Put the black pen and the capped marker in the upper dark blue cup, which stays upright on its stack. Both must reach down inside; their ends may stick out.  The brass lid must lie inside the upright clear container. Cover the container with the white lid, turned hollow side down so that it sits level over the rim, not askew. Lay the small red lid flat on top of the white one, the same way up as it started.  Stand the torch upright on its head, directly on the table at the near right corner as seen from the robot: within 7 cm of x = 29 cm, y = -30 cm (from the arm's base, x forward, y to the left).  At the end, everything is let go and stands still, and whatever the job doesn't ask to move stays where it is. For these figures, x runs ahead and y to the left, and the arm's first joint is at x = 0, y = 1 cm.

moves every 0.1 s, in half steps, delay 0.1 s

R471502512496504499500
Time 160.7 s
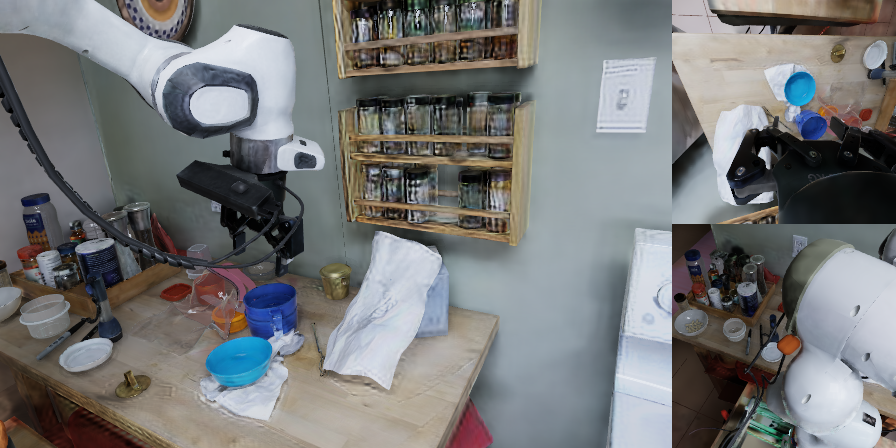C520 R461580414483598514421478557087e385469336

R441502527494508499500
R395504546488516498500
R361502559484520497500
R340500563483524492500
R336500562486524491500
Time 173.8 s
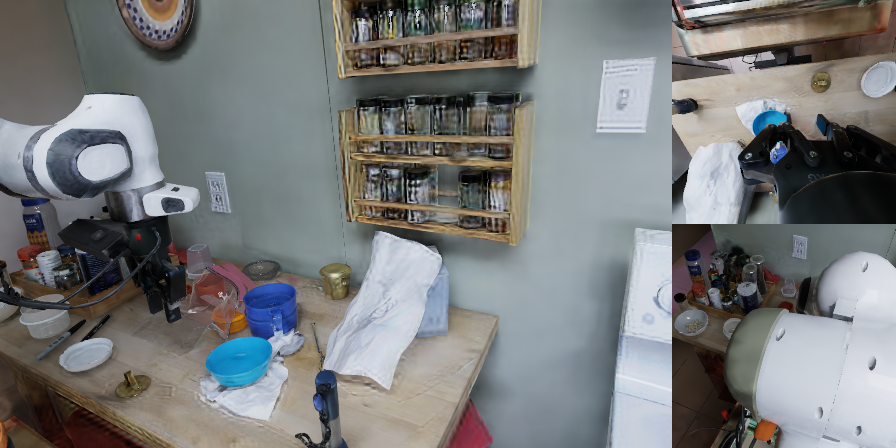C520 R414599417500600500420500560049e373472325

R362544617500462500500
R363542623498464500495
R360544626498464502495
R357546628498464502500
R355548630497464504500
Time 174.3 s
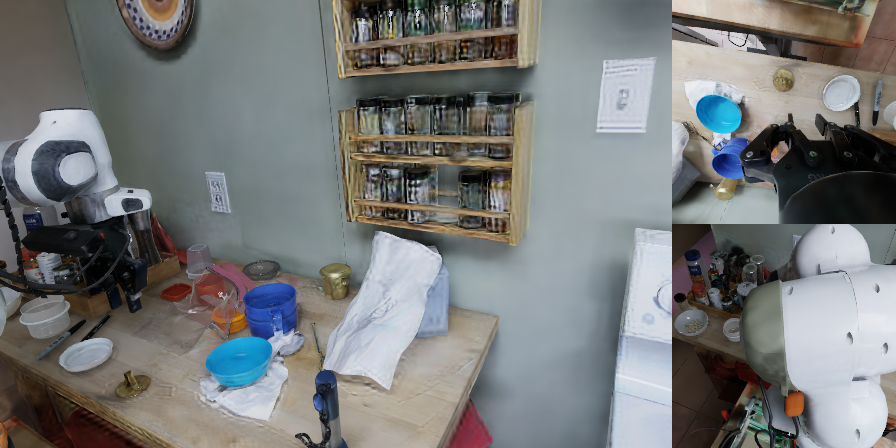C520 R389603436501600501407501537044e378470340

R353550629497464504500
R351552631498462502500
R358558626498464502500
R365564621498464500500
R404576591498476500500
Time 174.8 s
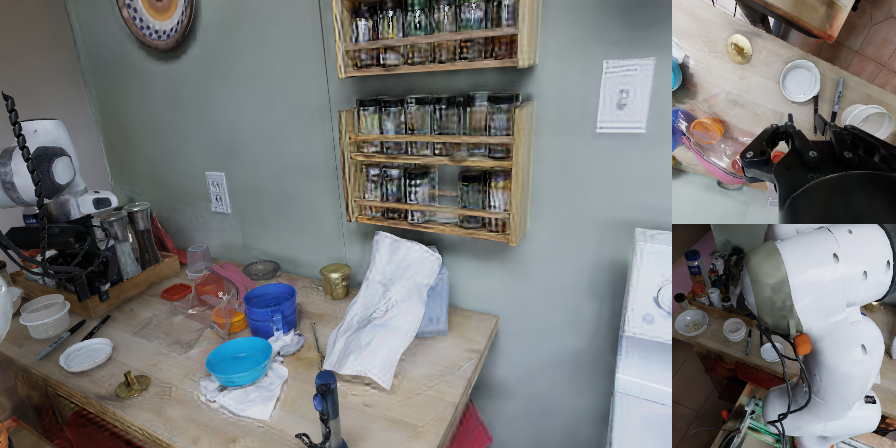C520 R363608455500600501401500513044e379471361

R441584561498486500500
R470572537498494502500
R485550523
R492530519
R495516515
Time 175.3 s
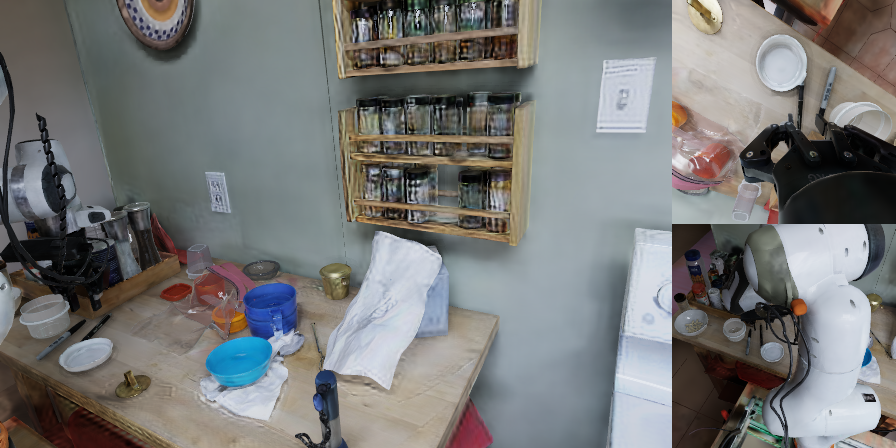C520 R356618462499600499400499508044e380475376

R495512513
R496514509
R496514507
R497512505
R497508504
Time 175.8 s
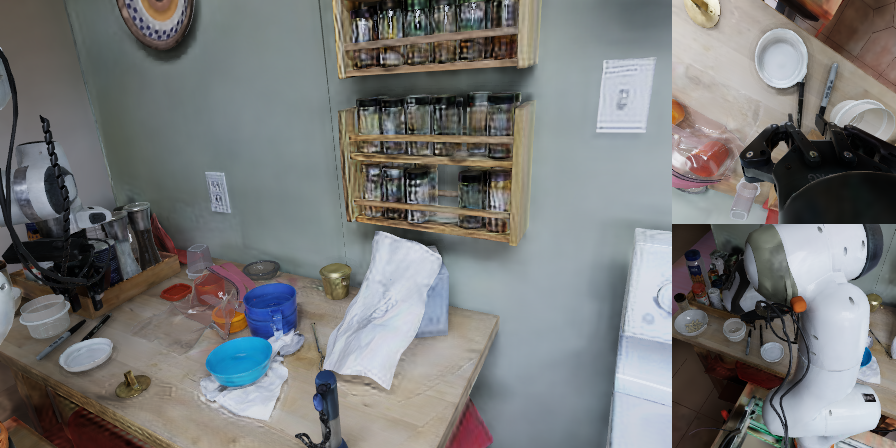C520 R356619463500600500400500507044e380476377

R497504504
hold
hold
hold
R500498498
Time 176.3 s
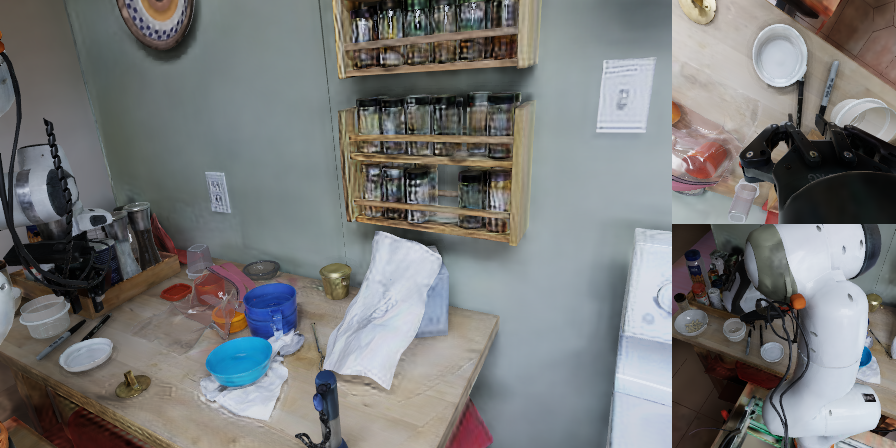C520 R356619464500600500400500507044e380477379

R501498496
R501498496
R501498496
R501498496
R501498496
R499518484500500498492
R496538469500500498492
R496554469500500500493
R495564473
R495558483
R497548493
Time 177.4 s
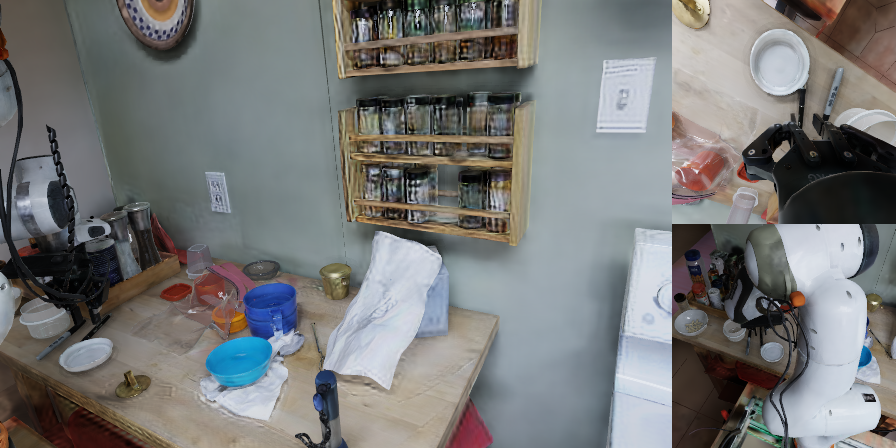C520 R355626459500600500400500507035e380478381

R500534498
R502524500
R502516502
R502510502
R500508502
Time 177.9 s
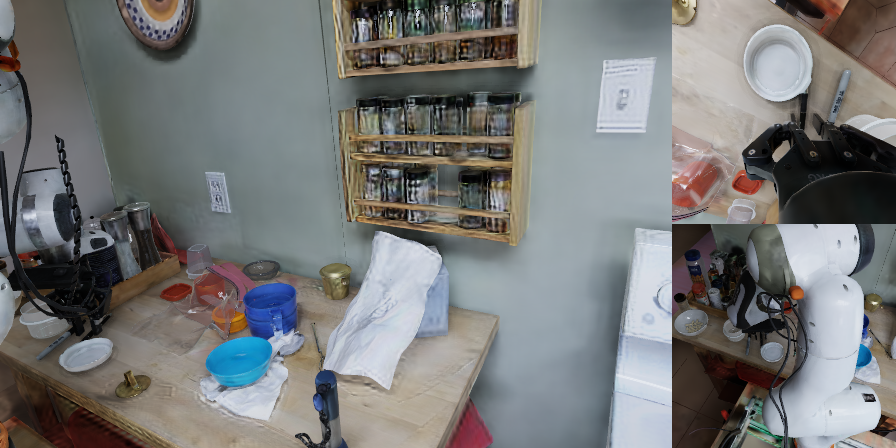C520 R355630459499600499400499507035e381480385

R500506502
R502506502
R502506502
R502506502500500498464
R500504502500500498464
R500502502500500500467
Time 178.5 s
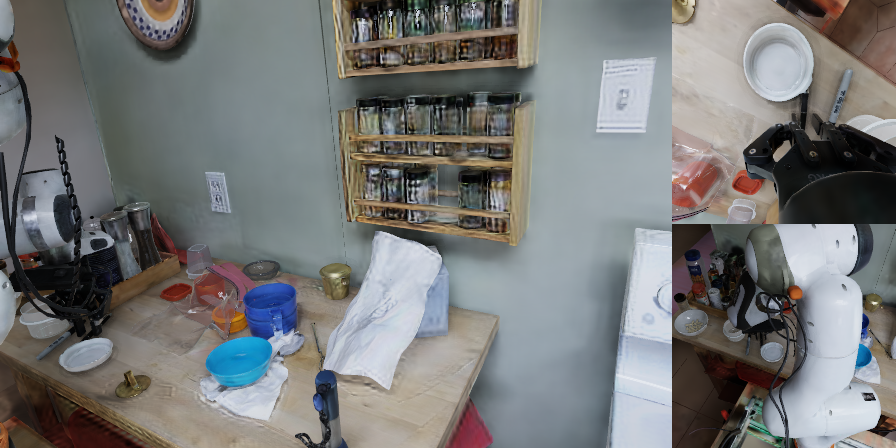C520 R356631459500600500400500507023e380480385

R500500502500500500476
R500500502500500500485
R500500502500500500490
R500500502500500500490
R497472516500500500490
R496444528500502500490
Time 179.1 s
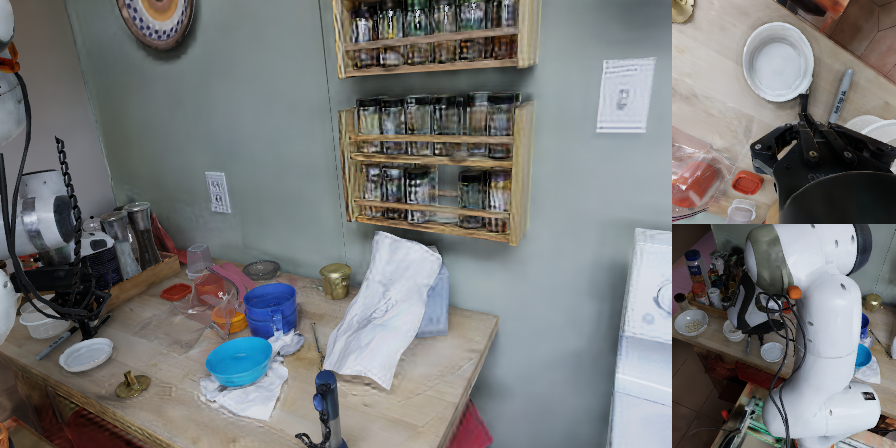C520 R355631460500600500400500507010e380480384

R528410522492528500490
R562382509484552501490
R600370488474576505490
R628368475472588509490
R644382464471596514490
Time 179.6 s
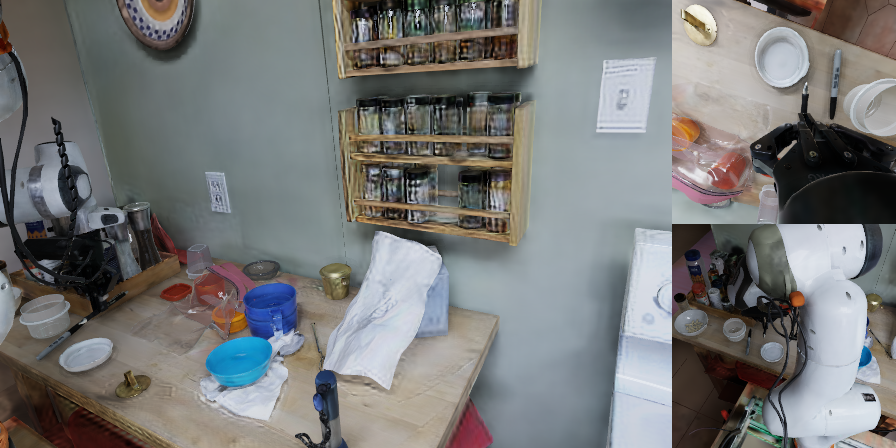C520 R367615464499600493407502538010e382477378

R647400459471598521490
R646418456472596527490
R643430458473596531490
R640434463478592536490
R637434469482590539490
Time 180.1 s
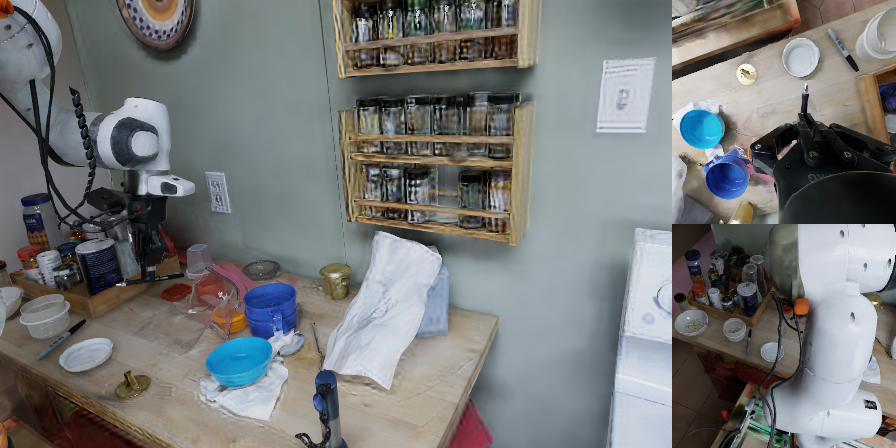C520 R400601458479597484446502584010e389474370

R636438473485588544490
R635442479490584549490
R636464485493582552490
R641486490499578553490
R615512497501562545490
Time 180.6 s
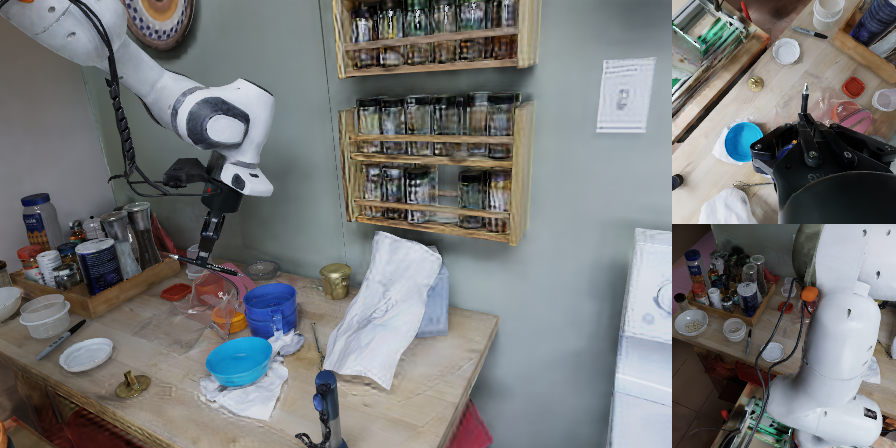C520 R430592452451587499499500600010e399475370

R591530504504548540490
R553540513504528529490
R527542520508514522490
R508542520507506516490
R502540519507502514490
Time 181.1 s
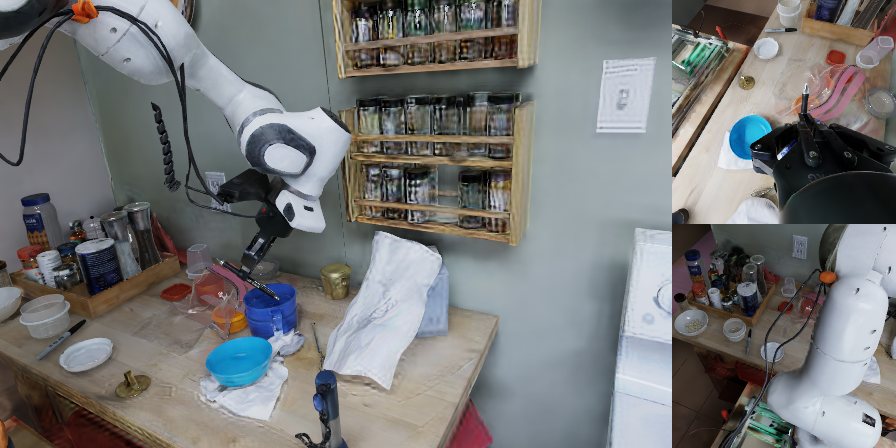C520 R445601449441580510522503598010e410481376

R503540517510500510490
R505540515511500508490
R505528515511500506490
R503512517511500506490
R500500518511500504490
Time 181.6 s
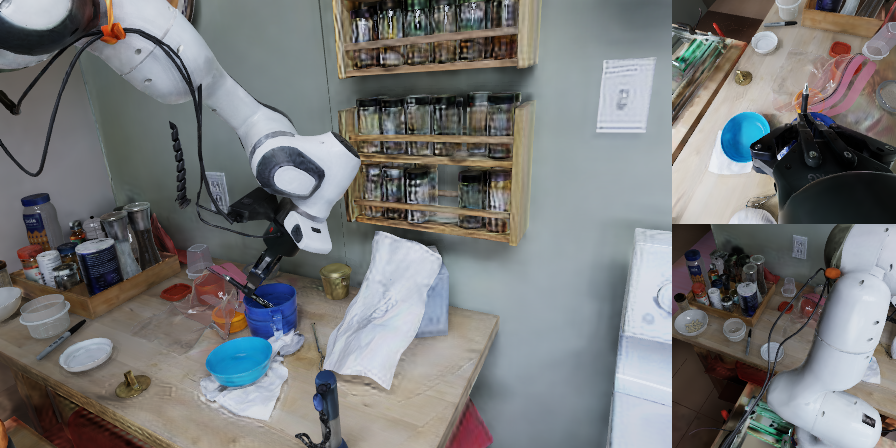C520 R446609449439579509521505598010e413484380

R498492518511500504490
R496490518511500504490
R497490516511500504490
R496492511509500504490
R496494507507500504490
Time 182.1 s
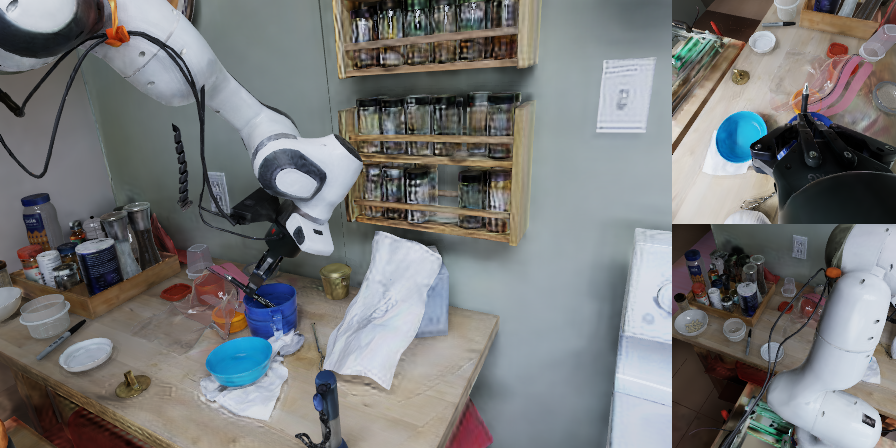C520 R446609451438578512521501598010e414485381

R495496503
R494498501
R494498499
R494500499
R496500497
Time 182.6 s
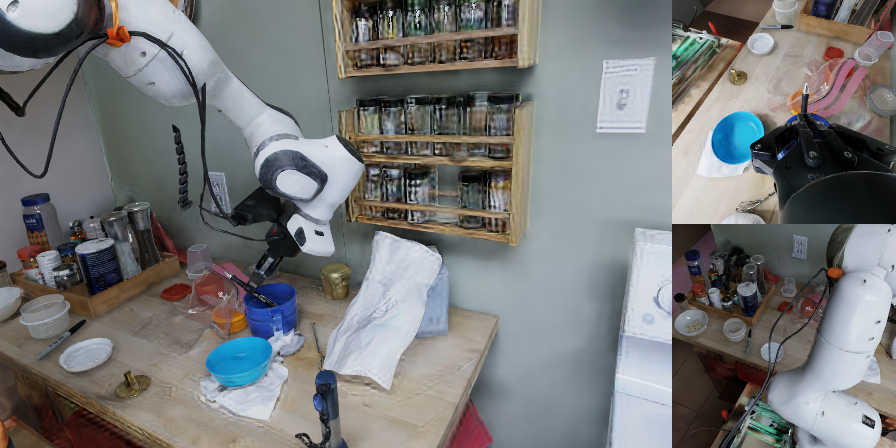C520 R446608452438577514521499598010e414485380

R496500497
R499500496
R499500496
R499500496
R496500497
R496500497
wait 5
R500498500500500500515
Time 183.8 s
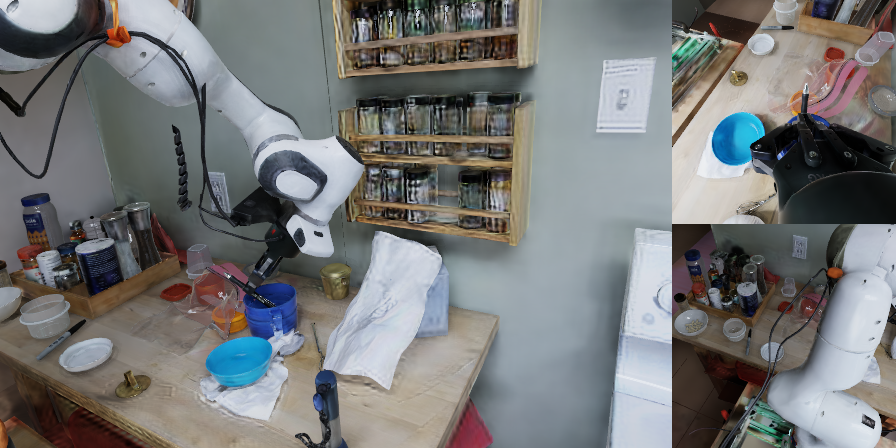C520 R446608452437577514521500598010e414485380

R500498500500500500515
R500498500500500500515
R500498500500500500507
R504470499
R509444498
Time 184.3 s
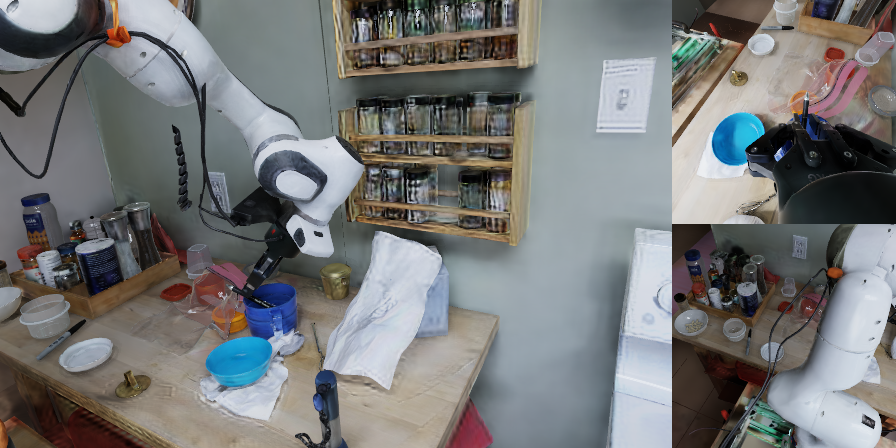C520 R445608452437576514521500598025e413484379

R475428495498486491500
R442424492495472483500
R394442489493456472507
R352464486493446466507
R330488484494440460510
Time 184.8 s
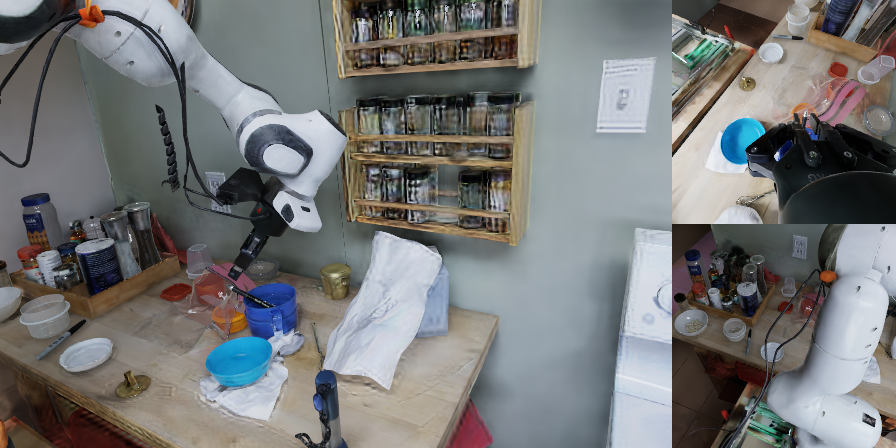C520 R437598452439579505507498600027e408480376

R330506482499436457505
R337518479505436456500
R345522479511434457500
R351524478514434460500
R353522480518432461500
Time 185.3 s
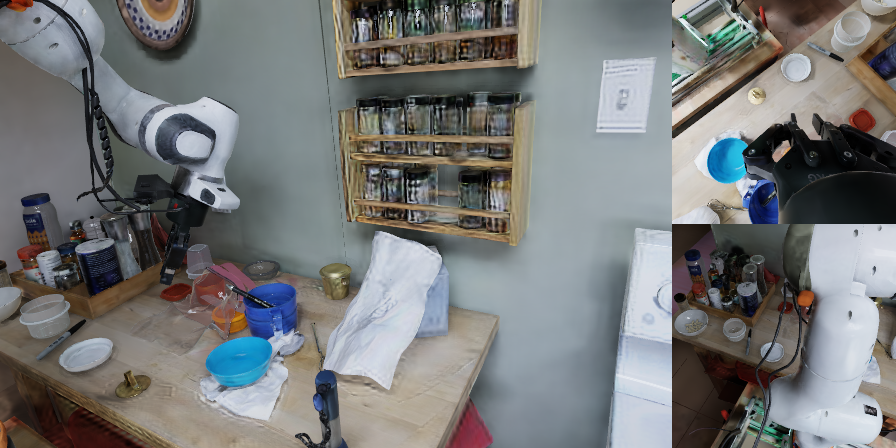C520 R399600450461591483460501592035e391473368

R354522484522430464505
R353520488525428466505
R355522493528426471506
R354524497532426474500
R355532499533424478500
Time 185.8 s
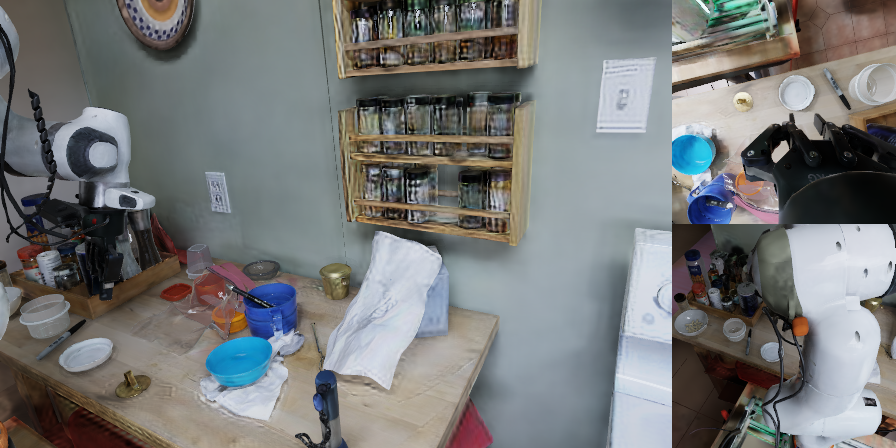C520 R368605448486597482424501565041e382471363

R357538501535420481500
R367546503533422486500
R372554508531426490500
R414562511522446494500
R450568516515466497500
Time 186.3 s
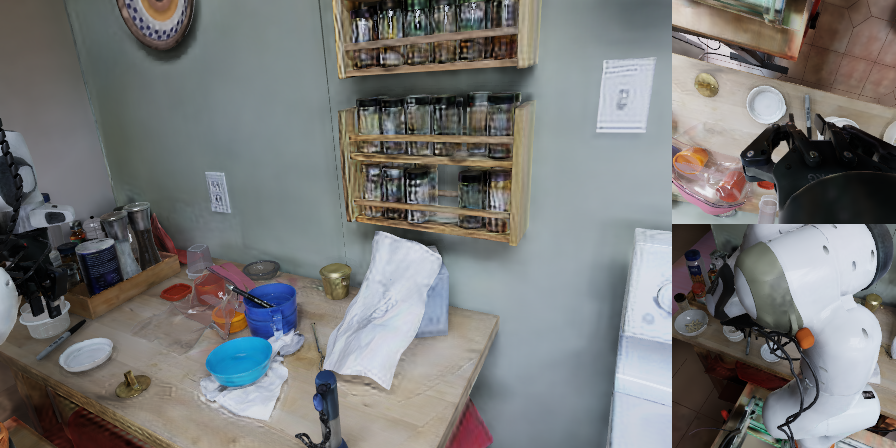C520 R342613446500600496403501526041e376472364

R480552518508482500500
R492532521506492501500
R494514521506496501500
R495502524508496500500
R495496524508496500500
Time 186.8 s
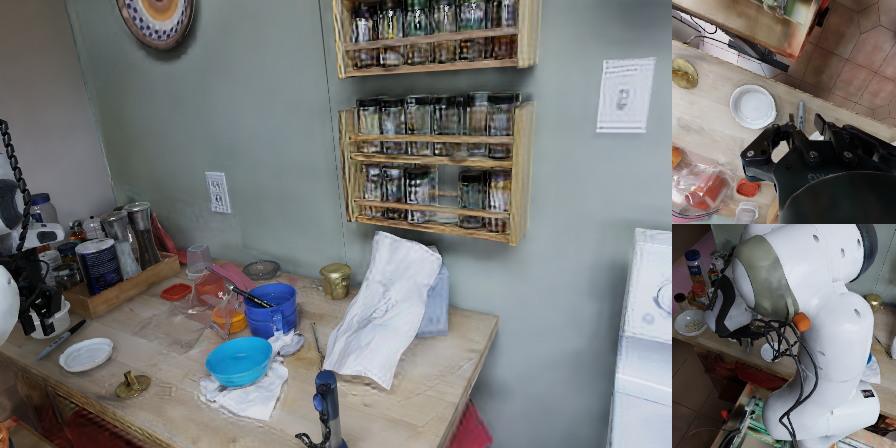C520 R341620445500600497402500520041e375473370

R495496524508496500500
R496498518
R497498514
R496500507
R497502504
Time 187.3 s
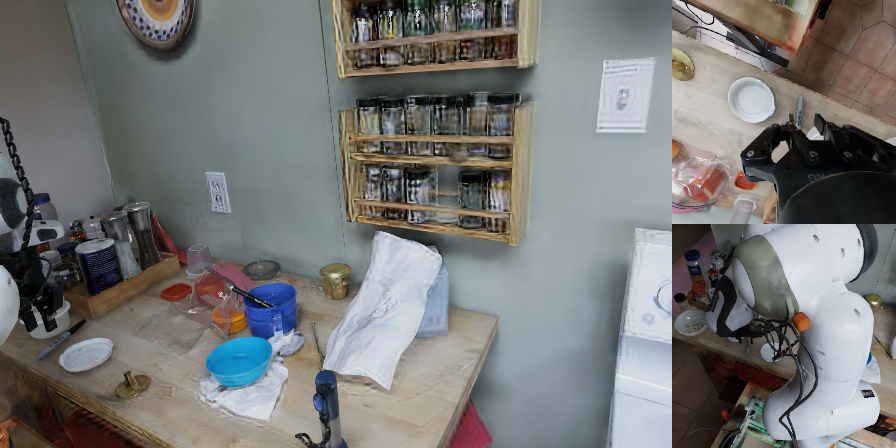C520 R340619448500600500402500518041e375473370

hold
hold
hold
hold
hold
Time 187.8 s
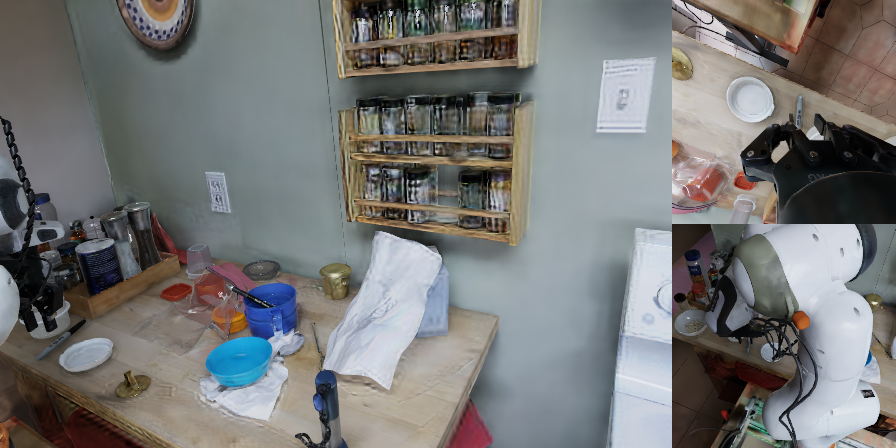C520 R340619448500600500402500518041e375474371

hold
R500520500500502500495
R500542500500502500495
R498556498498502500495
R499564496
R497556495
R494544499
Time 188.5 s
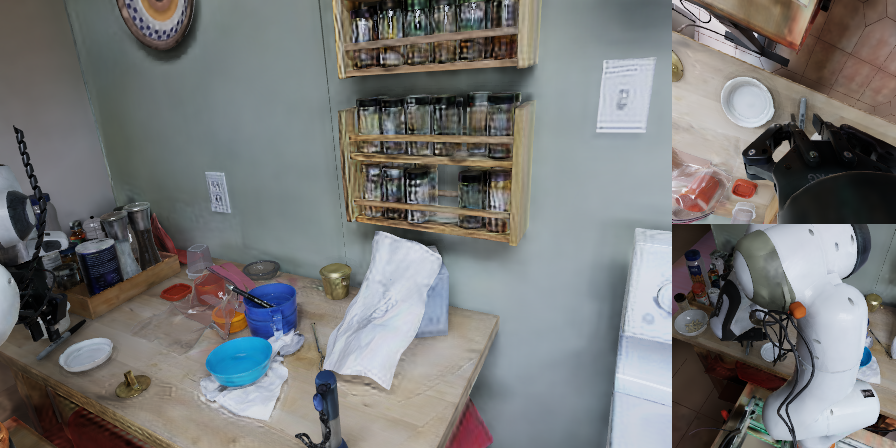C520 R341627448500600500402500519035e376476377

R494528501
R493518503
R495508503
R496502501
hold
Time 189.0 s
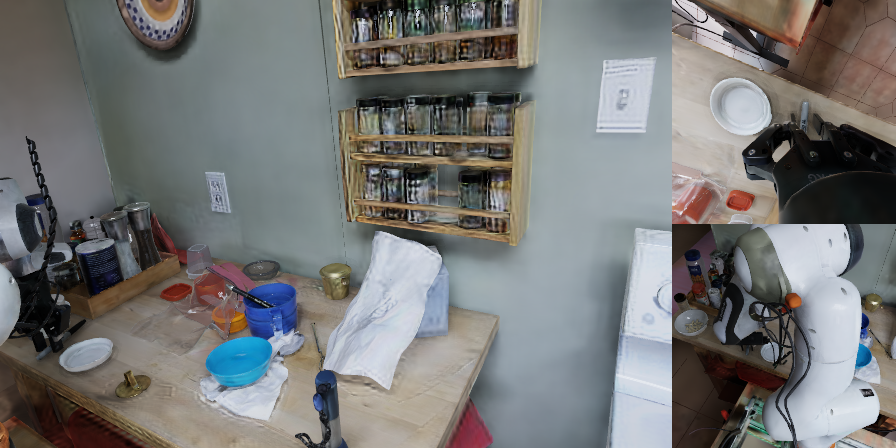C520 R340631448500600499402500519035e376478381

hold
hold
hold
R500500500500500500464
R500498500502500500464
R502498500502500500467
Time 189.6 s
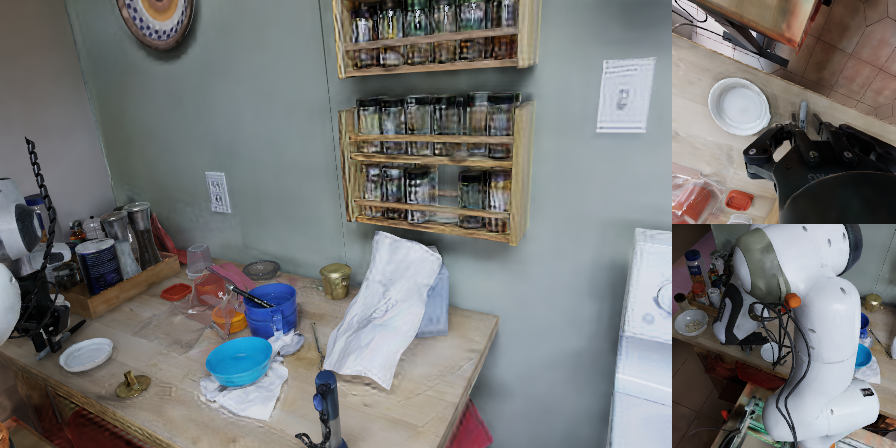C520 R340631448500600500402500519023e375479381

R502500498500500500476
R503500496500500500485
R501500496500500500489
R501500496500500500489
R501500496500500500489
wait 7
R513468495498502500490
R526436495498504500490
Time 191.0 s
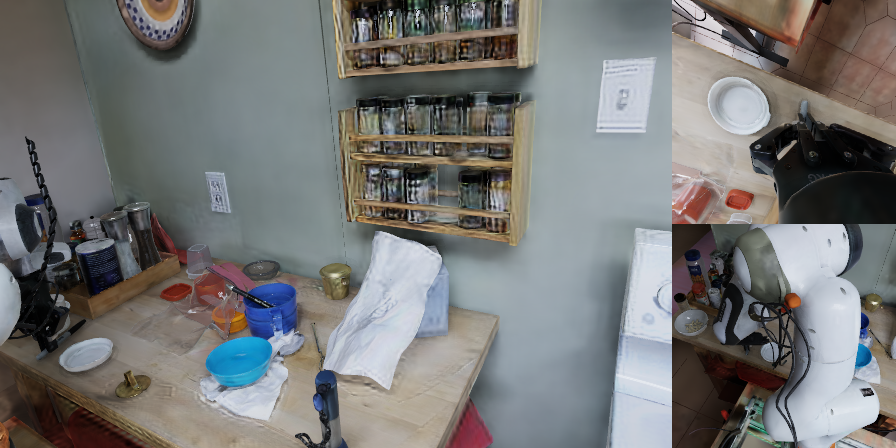C520 R340631448500600500402500519011e376477379

R564402499492528498490
R600374502484550499490
R631364506477568501490
R647366510474578507490
R654380513473584513490
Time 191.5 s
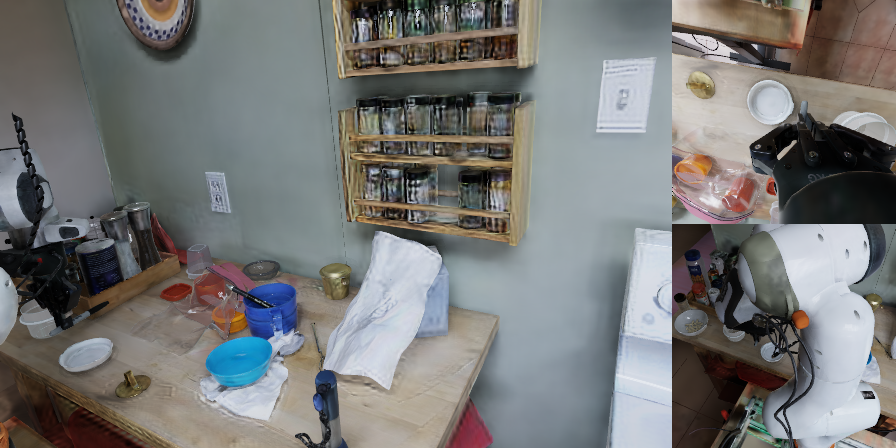C520 R355616449501600494411503545011e378473369

R656396518474588519490
R655414521474588525490
R652426525475586532490
R651432529478584536490
R650434533481582541490
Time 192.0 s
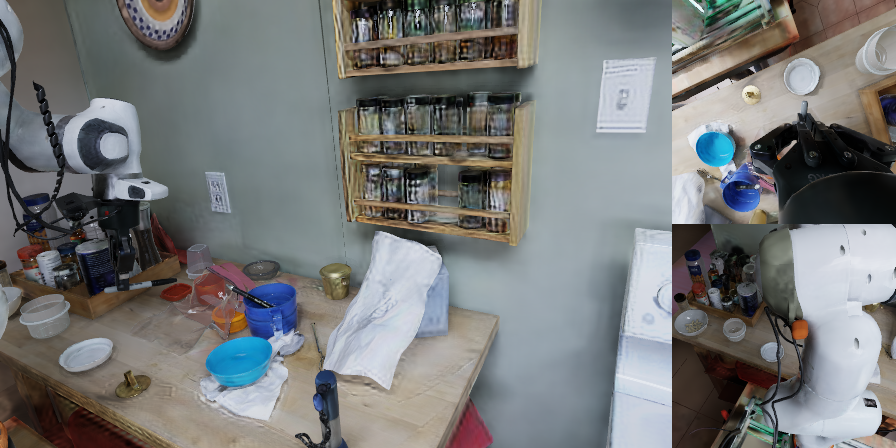C520 R391599450482597484452505587011e385471361

R649438539486578546490
R652442545492574549490
R657460551498572551490
R663476554501568553490
R646504552506556548490
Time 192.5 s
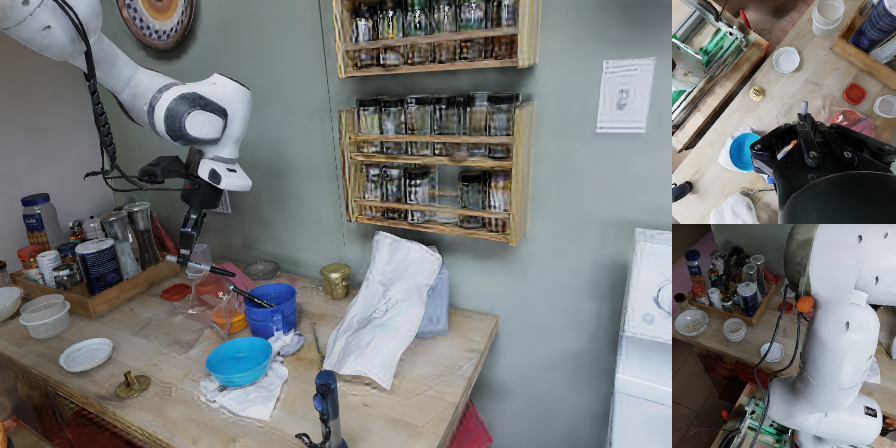C520 R422589453453588497500503600011e396473366

R628524551510544543490
R591540545510526533490
R557546542509514524490
R531546539509504518490
R518546534509500514490
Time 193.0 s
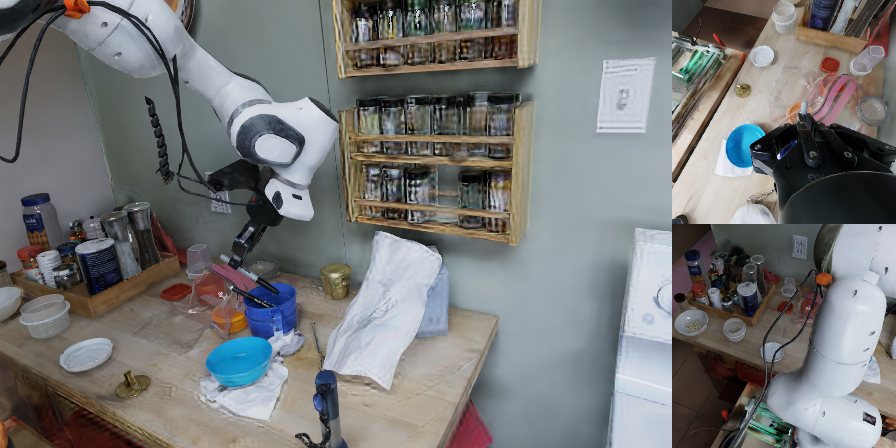C520 R441598455441580511523503597011e408480376

R514544531510498510490
R517544528511498508490
R517530528511498506490
R515516528511498506490
R511506527511498504490
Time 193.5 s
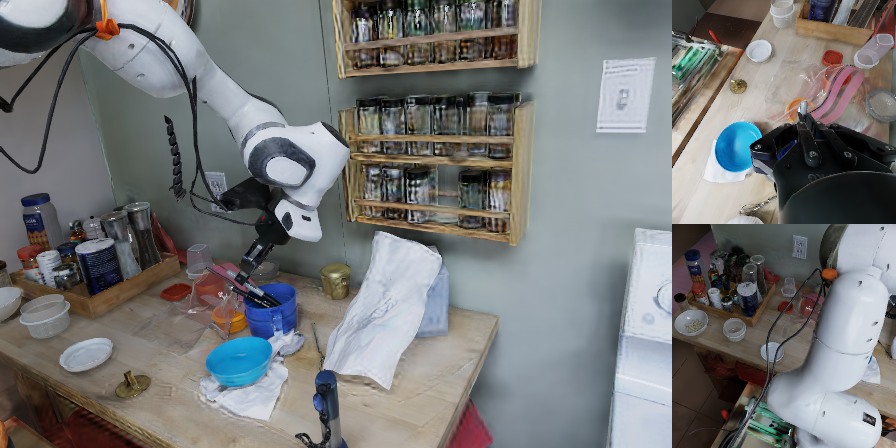C520 R442605455439579510522505597011e411483380

R509500526511498504490
R509498526511498504490
R509496526511498504490
R508498522509500504490
R505500515505500503490
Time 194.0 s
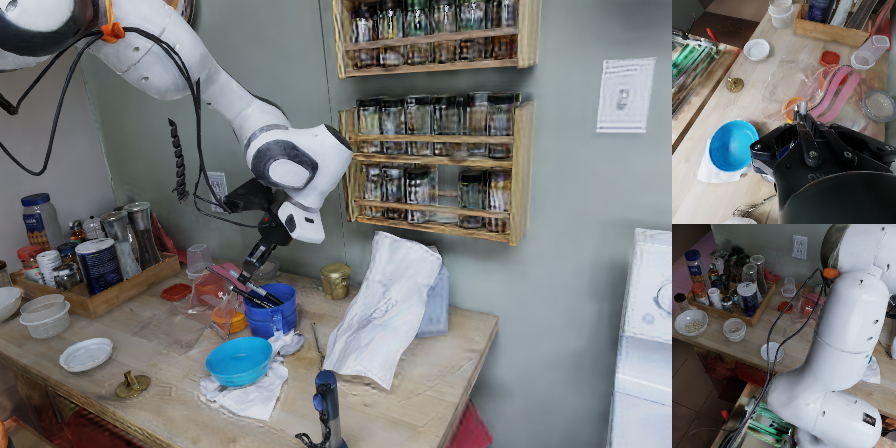C520 R443605458439578513522501598011e412484381

R500500508
R497498504
R494496501
R495496497
R495494495
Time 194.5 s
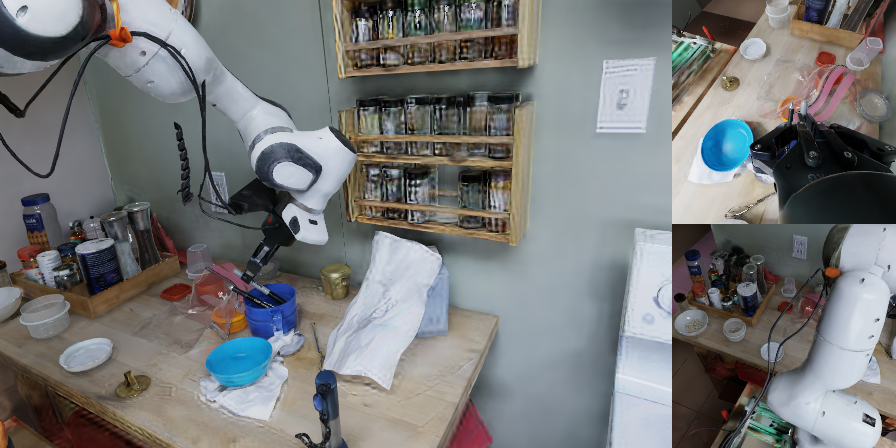C520 R444606459438577514522500598011e413485382

R497496495
R499496496
R498496498
R498496498
hold
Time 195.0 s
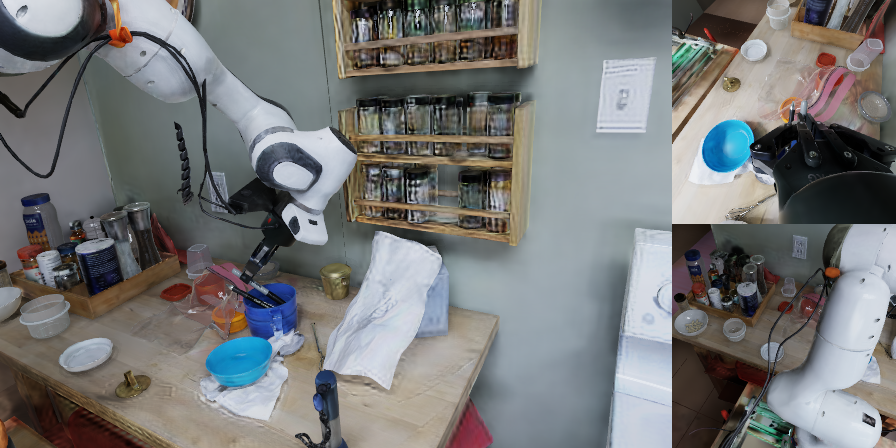C520 R443605459437577514522500598011e413485382

hold
R498496498500500500514
R498496498500500500514
R498498498500500500514
R500498498500500500506
R503470495
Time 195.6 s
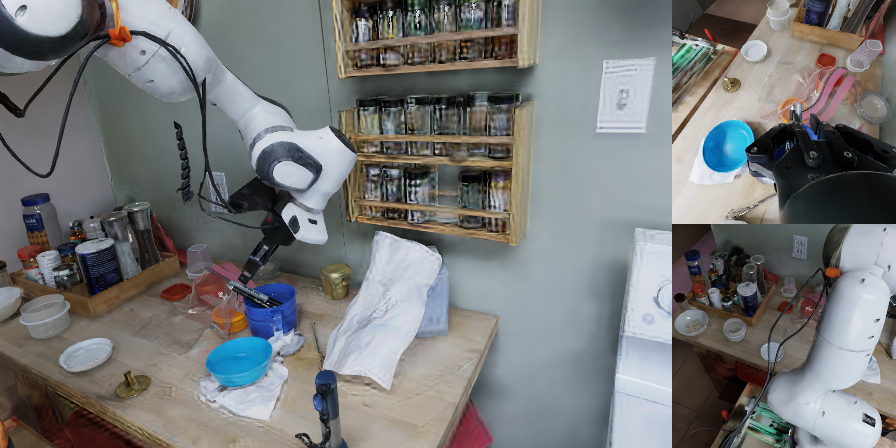C520 R443605459437577514522500598025e413485381

R508442491500498500500
R480430467502474488506
R451428439505452475506
R408458410508424461509
R371490390513404456500
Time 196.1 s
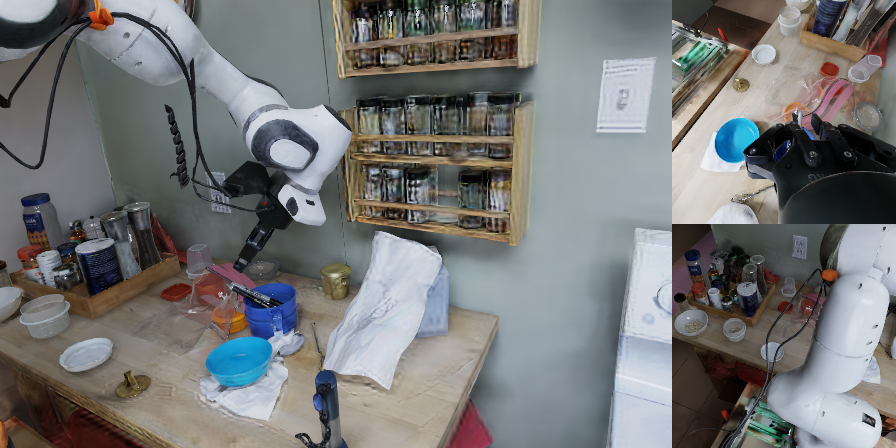C520 R440594454441580505504497600031e407480375

R353522378518390453507
R352542374524382452500
R361554372528376453500
R371556374530374455500
R385566383530374461500
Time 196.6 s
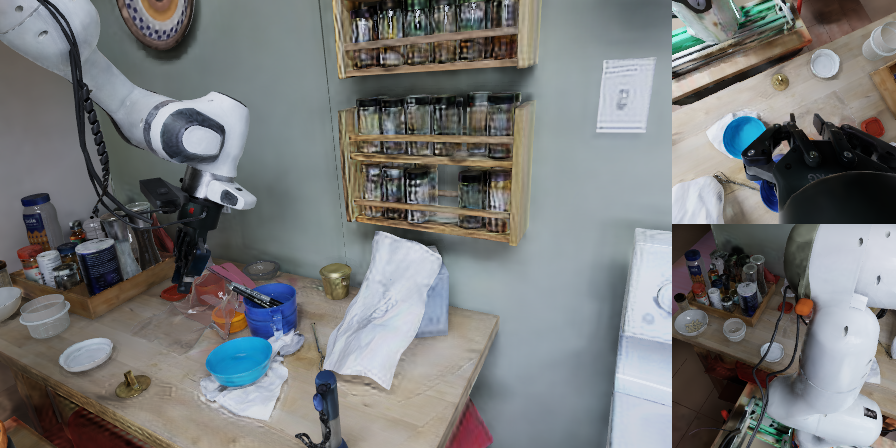C520 R412600435469593480436495577037e390471359

R395572393530376465500
R434574423524410474500
R465572452518440483500
R494548478514468491500
R509528498511482496500
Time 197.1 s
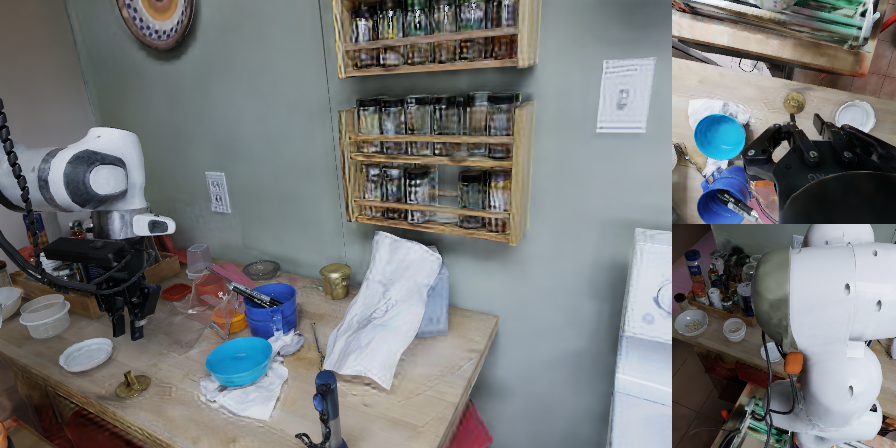C520 R397612420492598480407500536037e381469346

R511512508509488498500
R510504512507490497500
R510504512507492497500
R510504512505492497500
R509504508504494499500
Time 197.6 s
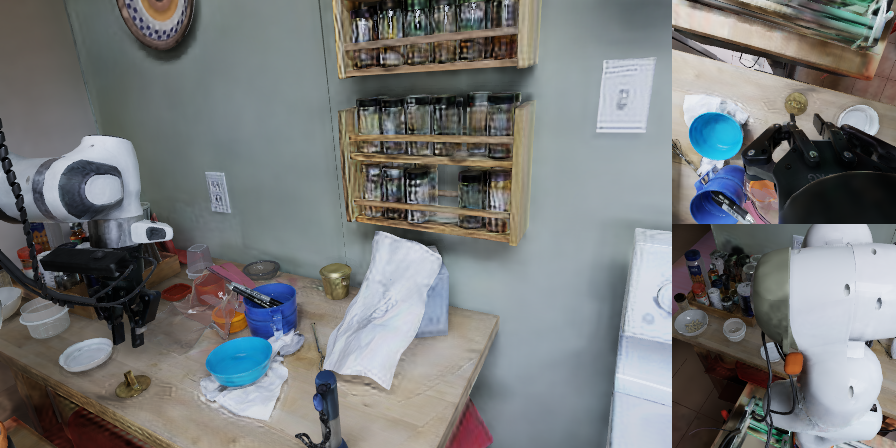C520 R398614420494598482405500532037e381469346

R505504503
R502504500
hold
hold
hold
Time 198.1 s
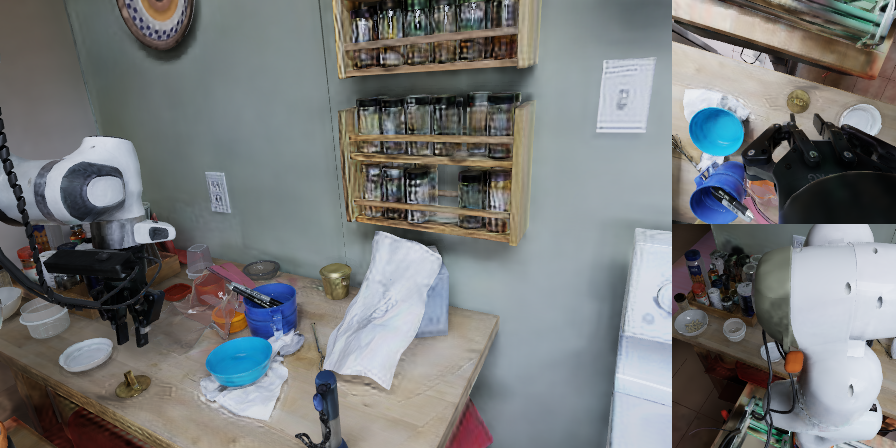C520 R399614420494599484405500530037e382469346

hold
hold
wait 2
R494514478500500498495
R486530456500500498495
R486548456500500498495
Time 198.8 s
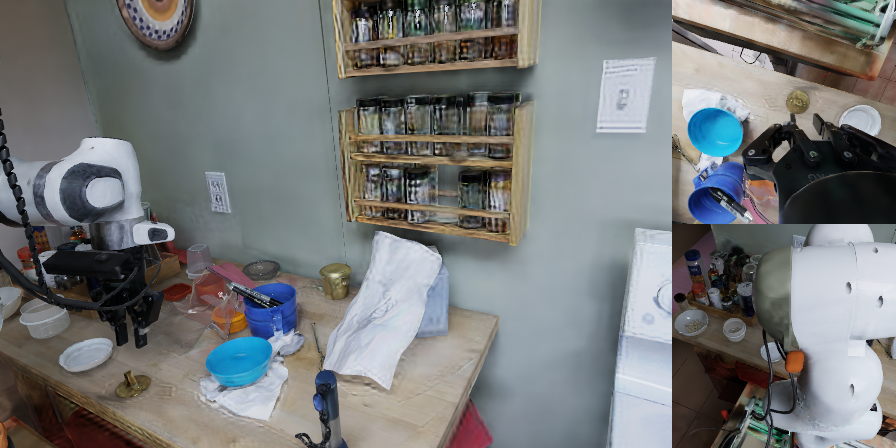C520 R398616419495599484405500530032e382469347

R489556465
R494548480
R495540493
R498528500
R498520502
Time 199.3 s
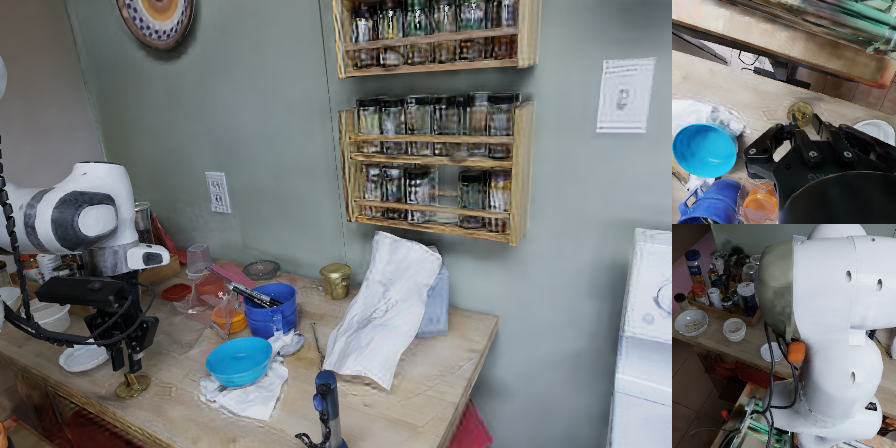C520 R397623414495599484404500529032e383469350

R500512502
R499506504
R499502504
R499500504
R499498504498502500468
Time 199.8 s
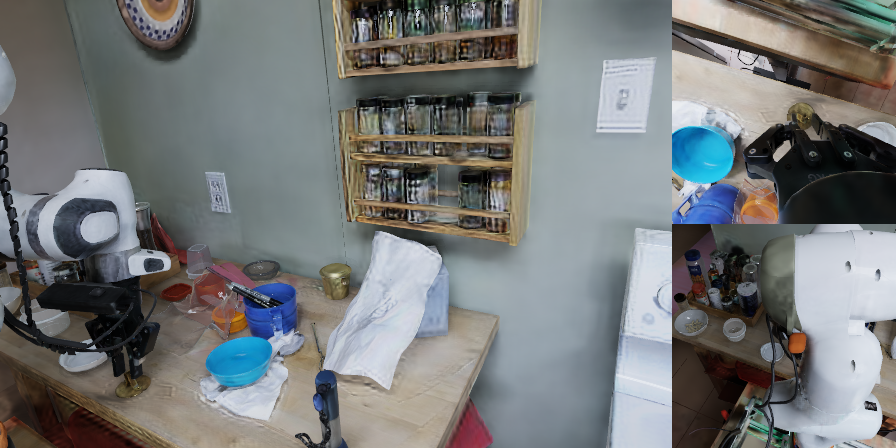C520 R397626414495599484404500529032e384469353

R499498504498502500468
R499498504498502500471
R499498504498502500480
R500498502498502500487
R500500502498502500488
